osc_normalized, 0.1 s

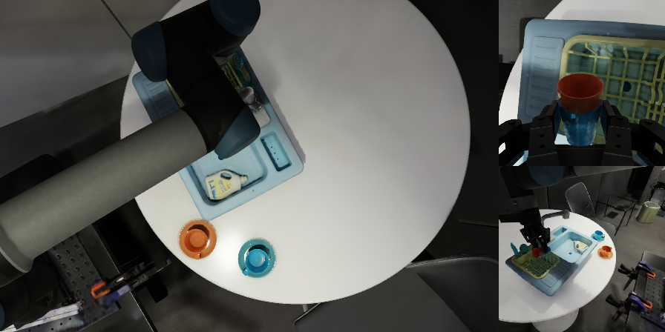R 616 180 178, -34 13 -93, 94 6 -34, 37. Camera 583 -101 995, 3 6 -100, 84 -54 -1

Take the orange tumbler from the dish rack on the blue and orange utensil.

[0.025, -0.069, 0.153, 0.070, -0.005, 0.000, 1.00]
